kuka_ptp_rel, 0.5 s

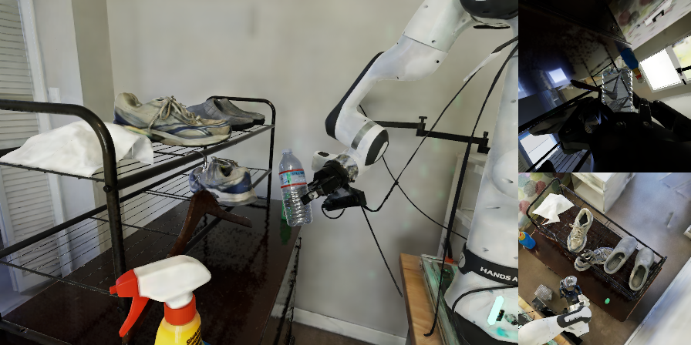R joints -17 2 -13 -152 81 103 -125, 431 24 177, 45 85 -27, -71 52 47, 62. Camera 293 682 443, 33 -90 -28, -93 -35 5

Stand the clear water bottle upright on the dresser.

PTP_REL {A1 4.62, A2 -0.75, A3 4.82, A4 -1.92, A5 4.33, A6 5.81, A7 -17.94}
GRIP(21.6)
